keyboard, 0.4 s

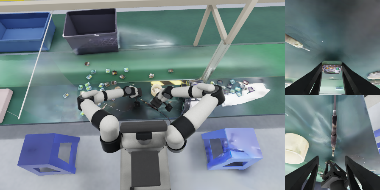R 78 1103 507, -28 94 20, -57 1 -82, 49. L -72 1181 615, -7 94 35, -98 0 -19, 36. Camera 1202, -1 89 46, 100 1 0

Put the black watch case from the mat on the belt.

L> r19 x9
